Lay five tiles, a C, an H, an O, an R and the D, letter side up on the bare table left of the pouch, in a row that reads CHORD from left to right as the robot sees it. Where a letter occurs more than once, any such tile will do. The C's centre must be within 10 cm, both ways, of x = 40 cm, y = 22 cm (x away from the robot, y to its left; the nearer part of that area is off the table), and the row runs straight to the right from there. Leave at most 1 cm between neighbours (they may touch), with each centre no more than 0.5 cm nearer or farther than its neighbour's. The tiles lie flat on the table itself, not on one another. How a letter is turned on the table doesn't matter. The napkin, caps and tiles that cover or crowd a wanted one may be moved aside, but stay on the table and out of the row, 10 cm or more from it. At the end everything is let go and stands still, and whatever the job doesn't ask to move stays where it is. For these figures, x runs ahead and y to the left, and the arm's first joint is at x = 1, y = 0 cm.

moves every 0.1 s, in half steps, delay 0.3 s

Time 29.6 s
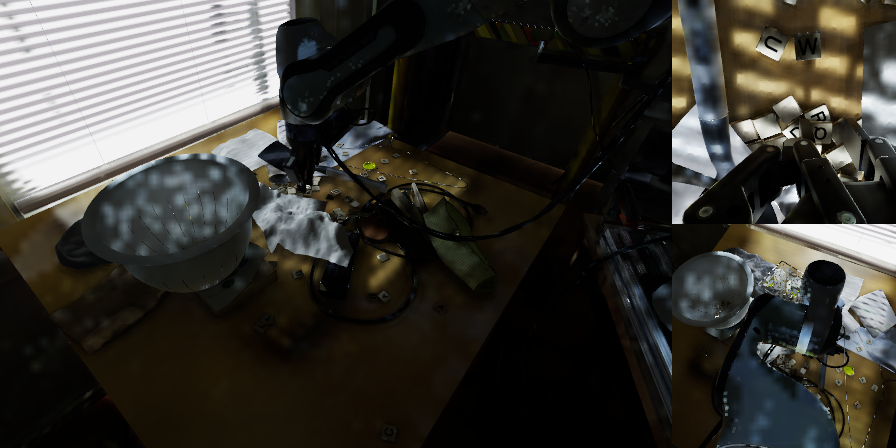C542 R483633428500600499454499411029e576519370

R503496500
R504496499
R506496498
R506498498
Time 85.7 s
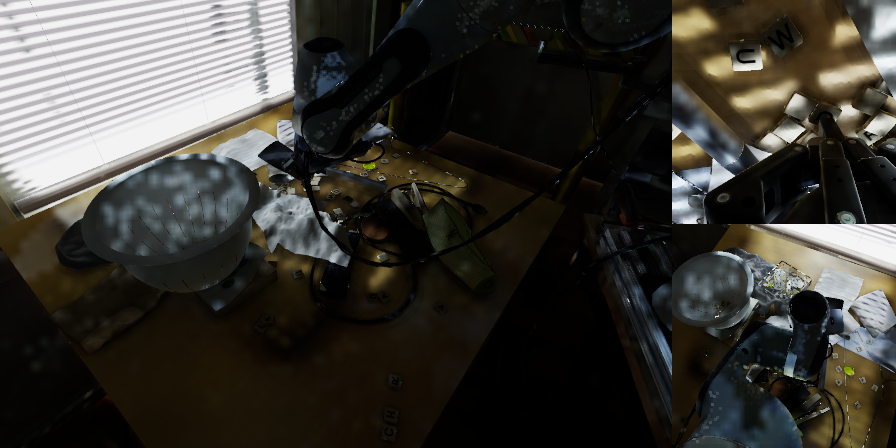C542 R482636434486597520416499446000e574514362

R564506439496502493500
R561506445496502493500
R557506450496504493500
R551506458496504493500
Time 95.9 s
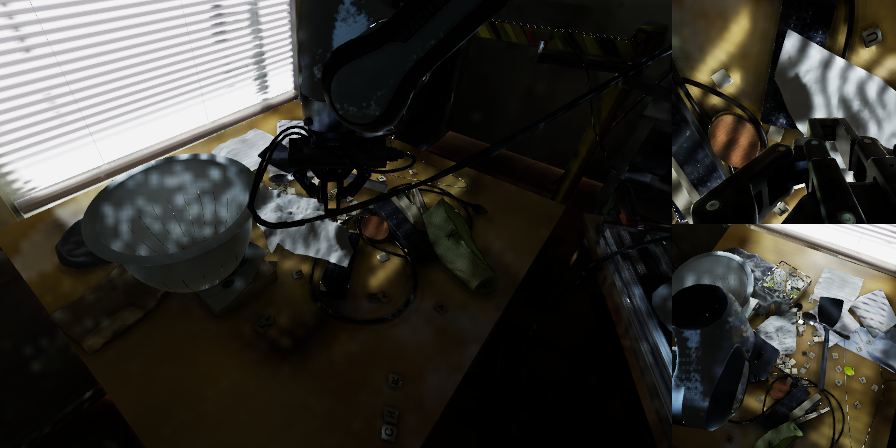C542 R500612376501600501400501501017e591481338

R590486327498528501490
R589492331498526501490
R580516351498522501490
R571538369497518503490
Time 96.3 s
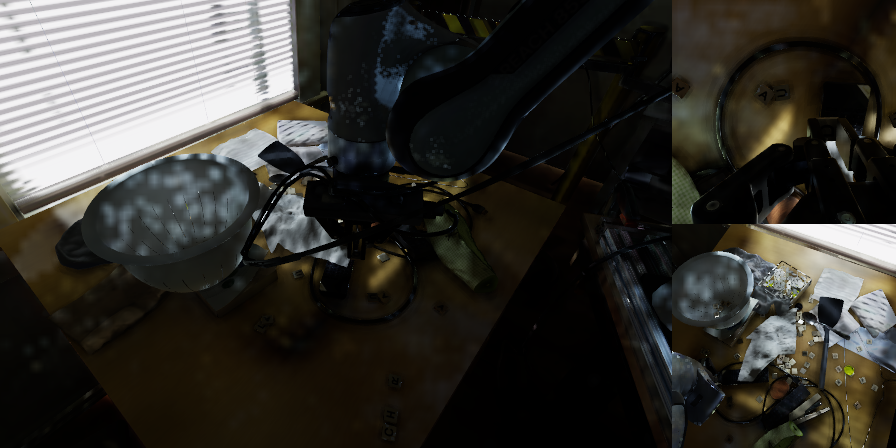C542 R510611349501600501401501514017e601474330

R557566406498514501490
R545586435498510501490
R529590466498508501490
R517590483497508500490
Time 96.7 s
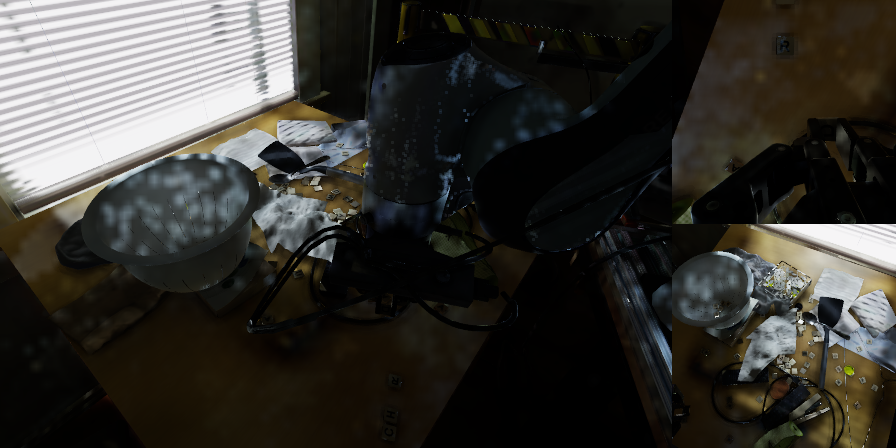C542 R519615325501600501402500522017e606472325

R508576494499508498490
R504562499497506500490
R497544500
R494532499
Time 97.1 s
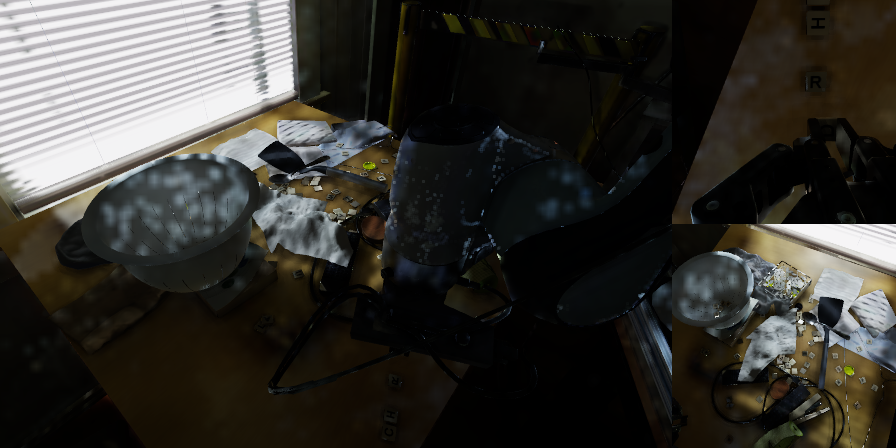C542 R523627319500600501403500524017e601475320

R495522497
R495518497
R496512495
R497510497
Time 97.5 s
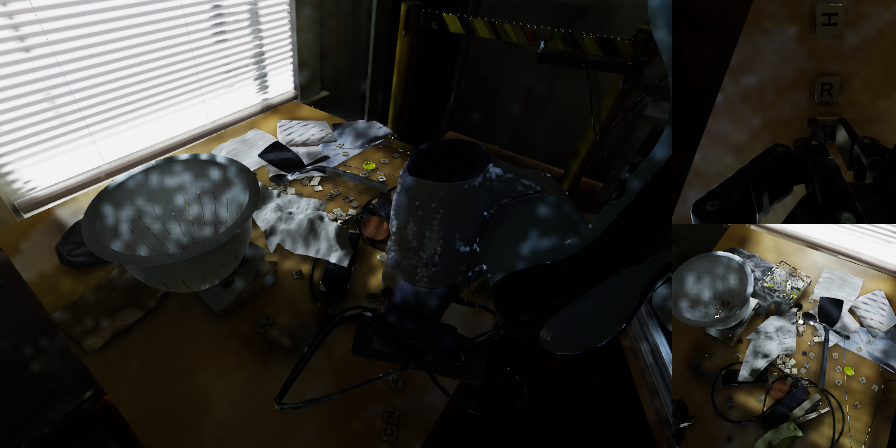C542 R524634319500600501403500525017e596479319

R497506497
R499504498
hold
hold
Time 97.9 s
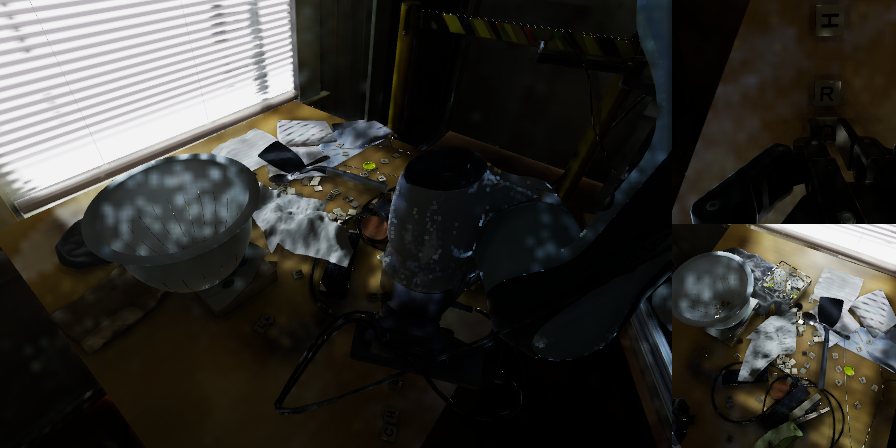C542 R524636319500600501403500525017e594480318

hold
hold
hold
hold
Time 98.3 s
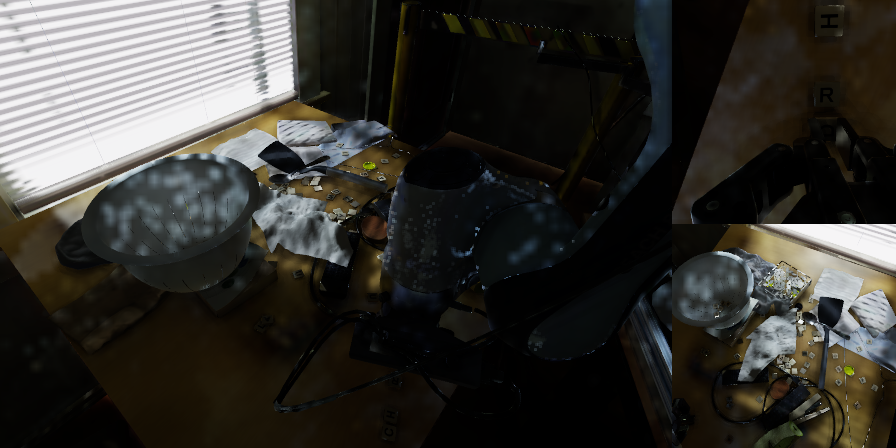C542 R524636319500600500403500526017e594480318

hold
R500500500502500499514
R500500500502500499512
R500500500502500499512
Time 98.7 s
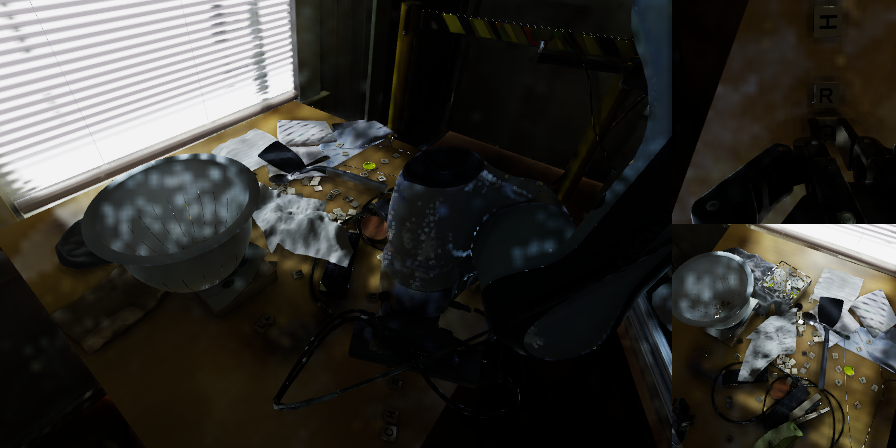C542 R524636319500600500403500526017e594481319

hold
R502502499
hold
R503490500
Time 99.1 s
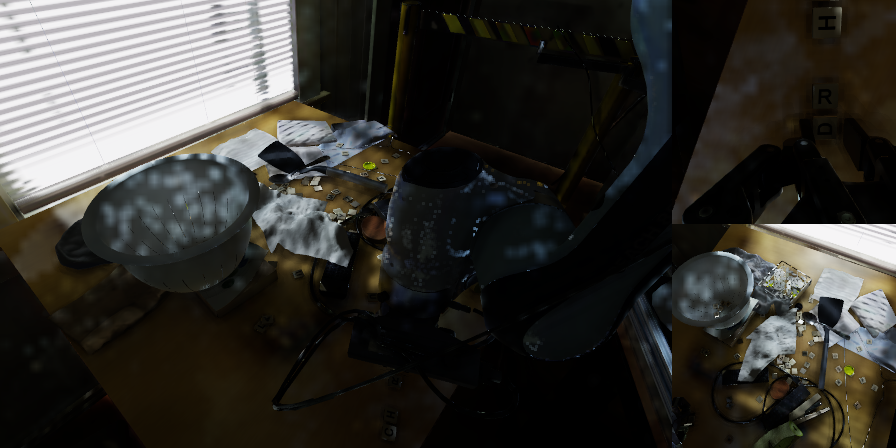C542 R523636319500600500403500526029e594481319

R503478500
R503444503502498499500
R504412505
R503380516503490500471
R503358529503484500471
